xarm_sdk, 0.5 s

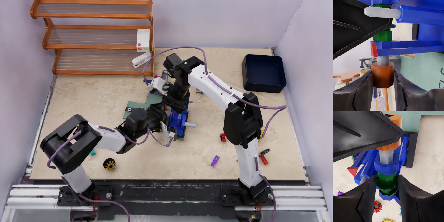R 331 -48 109, -5 27 -96, 97 -20 -10, 32. L 336 13 104, 62 -73 -31, -36 9 -93, 30. Camera -154 12 966, 48 -1 -88, 0 -100 1
right.set_servo_cartesian([330.6, -48.5, 108.7, -173.9, -14.6, 77.0])
right.set_gripper_position(301)
left.set_servo_cartesian([335.7, 13.4, 103.8, -108.4, -12.1, -135.7])
left.set_gripper_position(283)

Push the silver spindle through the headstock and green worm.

right.set_servo_cartesian([330.2, -49.1, 110.1, -173.8, -14.4, 77.3])
right.set_gripper_position(399)
left.set_servo_cartesian([335.9, 12.6, 104.2, -108.1, -12.4, -136.0])
left.set_gripper_position(0)
